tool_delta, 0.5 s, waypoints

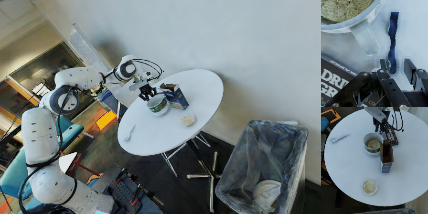R -344 495 900, -2 97 -25, -99 0 10, 32. Camera 519, -29 50 81, 87 50 0

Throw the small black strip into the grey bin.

R499498506500498500499
